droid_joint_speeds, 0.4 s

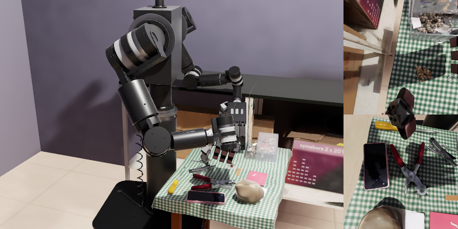R joints 122 -69 -118 -74 -84 -77 115, 341 -228 118, -84 41 -37, 54 47 -70, 117, tips -36 85 168, 63 209 226, 58 237 201, 56 254 168. L joints 61 81 100 72 112 87 80, 403 263 87, -75 -22 -63, -65 41 63, 117, tips -32 -93 163, 49 -217 211, 47 -242 185, 41 -259 153. Torso joints 11. Base. Camera 453 -1822 945, -18 92 -34, 98 19 0

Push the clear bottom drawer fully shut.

[0.00, 0.00, 0.00, 0.00, 0.00, 0.00, 0.00, 0.00, 0.000, 0.000, 0.000, 0.000, 0.000, 0.000, 0.000, 0.000, 0.000, 0.000, 0.000, 0.000, -0.10, 0.01, 0.01, -0.13, -0.01, -0.01, 0.03, 0.04, 0.000, 0.000, 0.000, 0.000, 0.000, 0.000, 0.000, 0.000, 0.000, 0.000, 0.000, 0.000, 0.000, 0.000, 0.000, 0.000]
